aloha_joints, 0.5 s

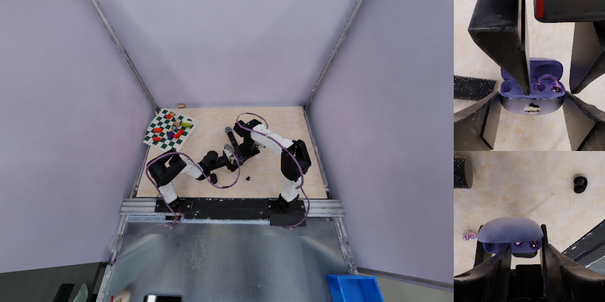R joints 38 103 86 -74 0 100, 246 -76 126, -4 -1 -100, -88 -47 4, 37. L joints -50 101 31 60 13 1, 254 -57 100, 44 -88 -18, -89 -45 4, 65. Camera -186 -29 974, 49 4 -87, 1 -100 -4
[-0.871, 1.760, 0.541, 1.042, 0.229, 0.010, 0.74, 0.655, 1.791, 1.500, -1.298, 0.008, 1.742, 0.43]

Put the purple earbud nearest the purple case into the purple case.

[-0.871, 1.760, 0.541, 1.042, 0.229, 0.010, 0.27, 0.664, 1.812, 1.661, -1.430, 0.014, 1.669, 0.50]
